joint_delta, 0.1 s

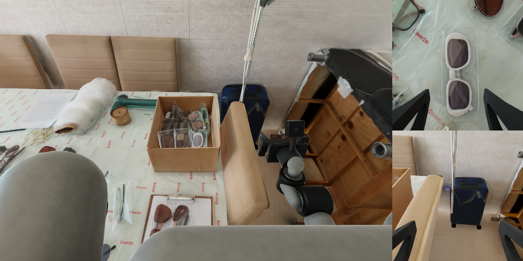R joints 40 15 0 -146 0 23 0, 486 -197 225, 98 0 -18, 1 -100 4, 89. L joints 8 24 56 -93 -10 65 -39, 327 653 104, 41 33 -85, 60 -80 -2, 58. Torso joints 708. Base. Camera 64 61 683, 70 0 -72, 0 -100 0

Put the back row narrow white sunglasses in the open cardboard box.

R500500500500500500500499 L503508505510502494494501
